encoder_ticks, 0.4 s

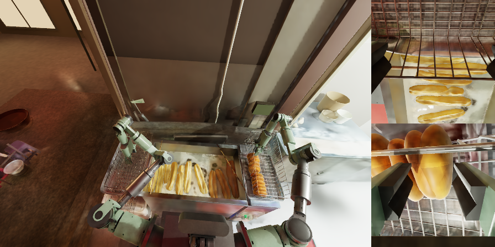R joints -6 50 30 -25 85 115 -80, 573 -481 325, -32 16 -93, 93 -15 -34, 38. L joints -7 108 -144 -99 101 136 -19, 401 456 396, -1 0 -100, 100 0 -1, 75. Camera -71 62 1357, 66 3 -75, 8 -100 2
1975,2616,2385,1767,3016,3358,1138,38,1966,3279,411,922,3202,3601,1835,75

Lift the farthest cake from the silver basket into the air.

1969,2613,2385,1757,3020,3355,1145,39,1964,3278,412,924,3204,3602,1836,75
